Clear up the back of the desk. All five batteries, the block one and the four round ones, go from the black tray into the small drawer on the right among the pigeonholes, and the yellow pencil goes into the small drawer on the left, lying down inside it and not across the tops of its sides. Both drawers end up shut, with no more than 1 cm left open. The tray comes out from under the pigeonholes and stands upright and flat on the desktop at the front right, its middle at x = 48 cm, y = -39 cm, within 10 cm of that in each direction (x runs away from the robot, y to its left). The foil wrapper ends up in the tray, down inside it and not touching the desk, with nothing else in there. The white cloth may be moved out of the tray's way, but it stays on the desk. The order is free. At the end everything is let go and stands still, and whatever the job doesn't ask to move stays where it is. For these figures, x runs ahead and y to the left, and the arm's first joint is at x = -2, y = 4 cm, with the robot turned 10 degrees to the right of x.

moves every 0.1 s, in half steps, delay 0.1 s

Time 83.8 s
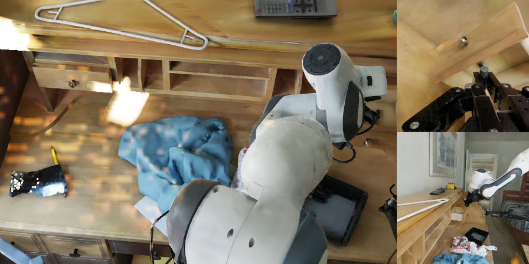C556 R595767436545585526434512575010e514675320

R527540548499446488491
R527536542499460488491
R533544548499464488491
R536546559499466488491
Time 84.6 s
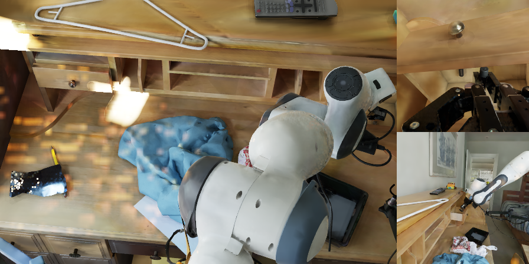C556 R600783448536585539411519542010e518683335

R537522553503482490491
R527504540505488492491
R524496536505492492491
R520492531504494494491
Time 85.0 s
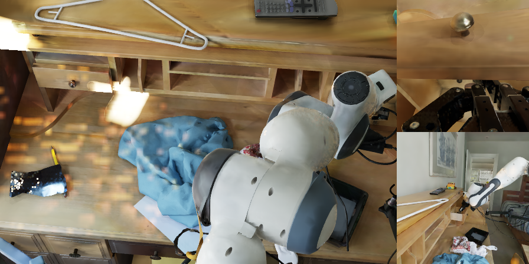C556 R605790453534585541408521535010e523688342

R518492529504496494491
R518492525506496494491
R518492523504496494491
R518492523506496494491
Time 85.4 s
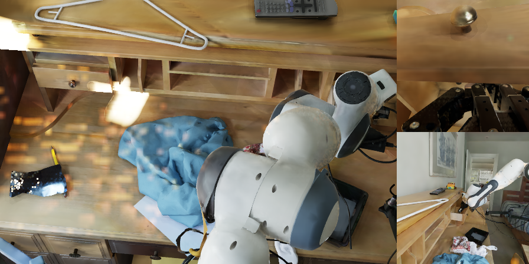C556 R606793455534585541408521534010e524690344

R518490523506496494491
R517488521506496494491
R515484519505498492491
R513478517505498492491
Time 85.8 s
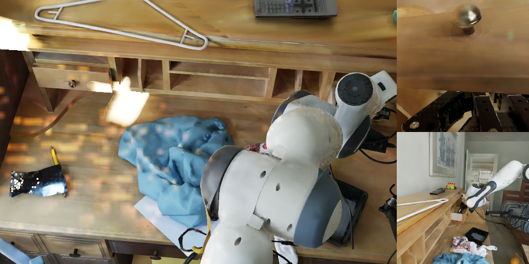C556 R607795456533585541408520533010e526692345

R511474517507498492491
R509472515507498492491
R509472513506498494491
R507474513504498494491
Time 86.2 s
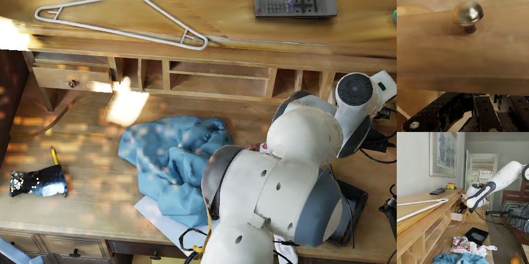C556 R607795457534584542408521533010e526692346

R507478509504498494491
R504484504
R502490500
R500496496
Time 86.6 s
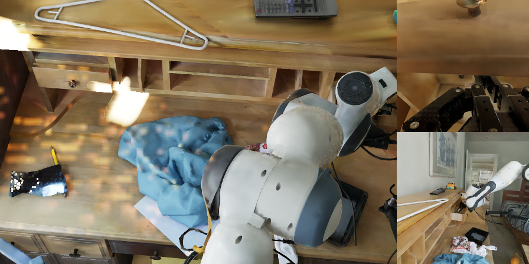C556 R608793458535583544408522533009e526692346

R498498496
R498498496
R496498496
R496500496
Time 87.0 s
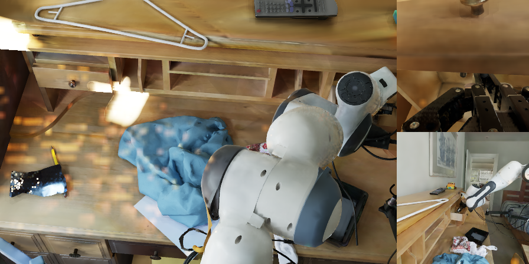C556 R609792458536582544408522533009e526692346

R496500496
R498500496
R498500496
R498500496
R498500496
R496500496
R498500496
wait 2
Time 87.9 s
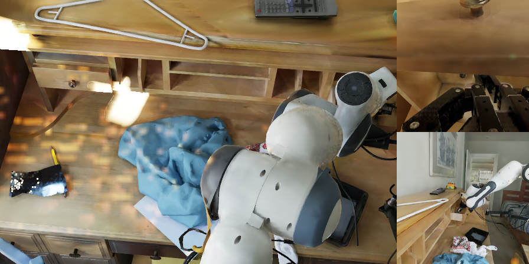C556 R608792458536583544408523532009e526692345

hold
hold
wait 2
R500500502500500502514
R500500502500500502512
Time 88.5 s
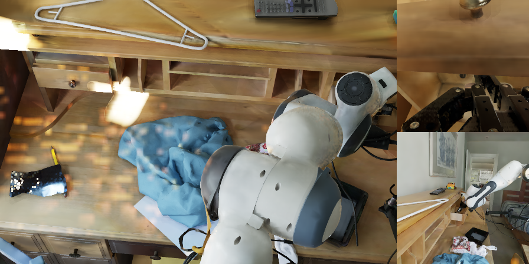C556 R608792458536583544408523532009e526692345

R500500502500500502512
hold
hold
hold
